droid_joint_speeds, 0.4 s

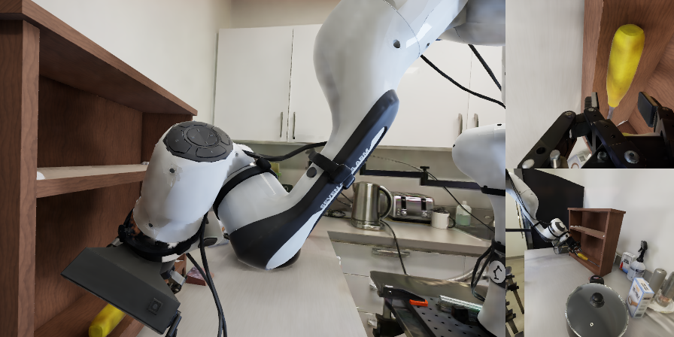R joints 53 48 -40 -107 -30 161 142, 699 147 111, 48 -41 -77, 87 16 46, 49. Camera 424 530 354, 19 -98 -4, -98 -20 5

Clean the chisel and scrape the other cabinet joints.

[0.00, 0.01, 0.00, 0.00, 0.01, 0.00, 0.00, 0.44]
